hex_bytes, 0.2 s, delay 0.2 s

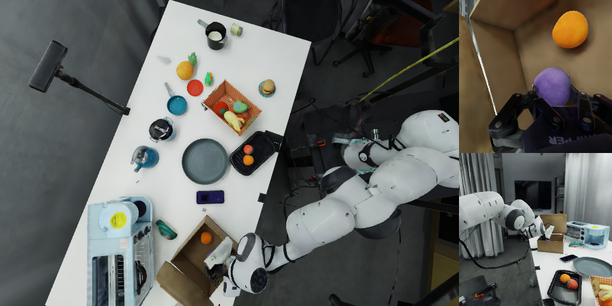R -74 834 -444, -50 83 -26, 68 56 47, 63. Camera 886, 0 99 10, 100 0 0

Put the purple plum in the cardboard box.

8008008007F37F88030CC
